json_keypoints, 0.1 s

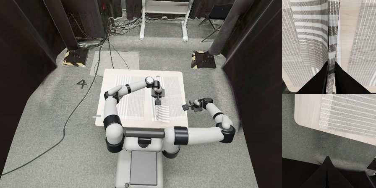R 324 -400 141, 1 -1 -100, 96 28 1, 0. L 408 -110 161, 0 0 -100, 2 100 0, 12. Camera -177 27 1299, 47 0 -88, 3 -100 2
{"right": {"points": [323.3, -399.4, 261.0, 314.6, -403.1, 140.9, 333.8, -397.5, 141.0]}, "left": {"points": [408.8, -109.6, 281.3, 408.6, -94.1, 161.3, 407.8, -126.0, 161.4]}}

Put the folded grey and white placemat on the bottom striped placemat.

{"right": {"points": [323.2, -399.3, 260.9, 314.6, -403.0, 140.9, 333.8, -397.4, 141.0]}, "left": {"points": [412.0, -110.7, 303.6, 412.8, -101.2, 183.5, 412.5, -121.2, 183.6]}}
